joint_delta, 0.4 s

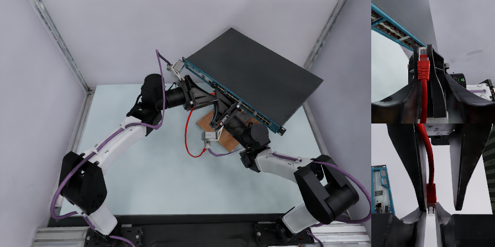R joints 29 90 41 74 -18 -92, 381 -72 355, 60 69 41, -40 -19 90, 11. L joints -30 99 82 14 42 -63, 358 -53 360, 32 -95 -3, -41 -17 90, 30. Camera -124 20 925, 56 2 -83, -2 -100 -3

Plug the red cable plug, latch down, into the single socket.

R498500501500494497489 L510497498509466496501
